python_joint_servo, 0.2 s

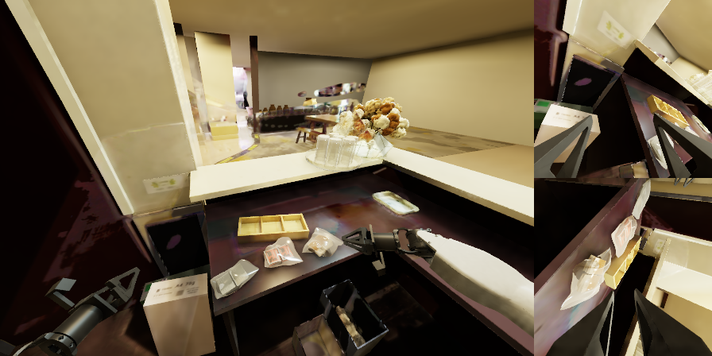R joints -14 -66 26 106 48 44 6, 553 -236 138, 37 83 -41, -8 46 88, 31. L joints -32 15 39 -129 68 36 0, 412 477 148, 98 -4 -20, 8 -82 56, 89. Torso joints -380. Base. Head 0 29. Camera 147 61 630, 88 0 -48, 0 -100 0
right.servo_j([-0.239, -1.154, 0.448, 1.853, 0.836, 0.765, 0.105])
right.gripper.move(0.031)
left.servo_j([-0.565, 0.270, 0.673, -2.254, 1.191, 0.620, 0.005])
left.gripper.move(0.089)
torso.move(-0.380)
base.move(0.000, 0.000, 0.000)
head.move(0.000, 0.505)

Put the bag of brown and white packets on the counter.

base.move(0.007, -0.008, 0.008)
